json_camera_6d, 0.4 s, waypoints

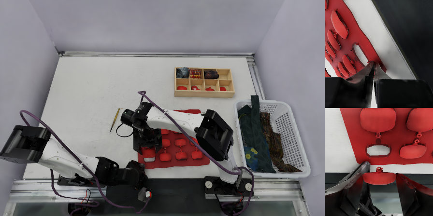R -57 179 900, 1 51 86, 100 -8 3, 53. L -85 255 924, 61 14 78, -51 82 26, 0. Camera 944, 1 -51 -86
{"right": {"position": [-0.057, 0.179, 0.900], "rotation": [-0.081, -0.855, 0.513, 0.997, -0.076, 0.031], "gripper": 0.053}, "left": {"position": [-0.085, 0.255, 0.924], "rotation": [0.602, 0.553, -0.576, -0.509, 0.822, 0.256], "gripper": 0.000}}

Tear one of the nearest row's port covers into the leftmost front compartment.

{"right": {"position": [-0.059, 0.178, 0.899], "rotation": [-0.073, -0.854, 0.515, 0.997, -0.066, 0.032], "gripper": 0.040}, "left": {"position": [-0.097, 0.266, 0.932], "rotation": [0.610, 0.556, -0.565, -0.552, 0.809, 0.201], "gripper": 0.000}}
